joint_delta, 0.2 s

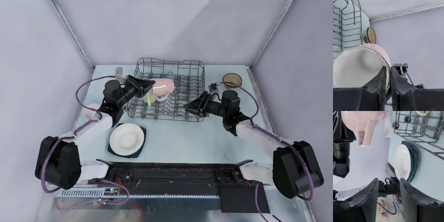R joints 19 73 34 22 -41 65, 279 -67 215, 48 85 -22, 11 -30 -95, 30. L joints -17 76 44 28 20 -74, 371 97 283, 80 -60 -7, -10 -24 97, 4. Camera -119 12 855, 51 2 -86, 1 -100 -2

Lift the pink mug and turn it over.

R551488458641527560501 L456441408671447427496
